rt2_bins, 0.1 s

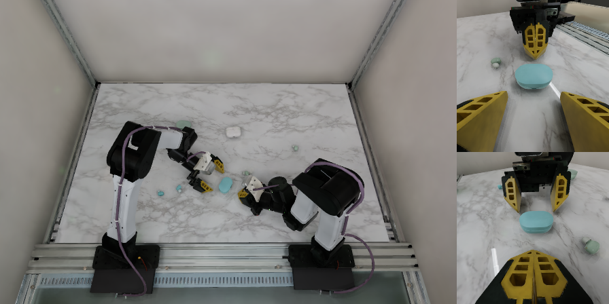R 211 -56 12, 40 79 -47, 88 -47 -3, 0. L 261 30 18, -43 -79 -44, -87 48 -1, 76. Camera -164 1 956, 50 -1 -86, -1 -100 1

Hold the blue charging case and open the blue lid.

0 129 129 127 128 129 128 255 127 126 126 128 128 128 62
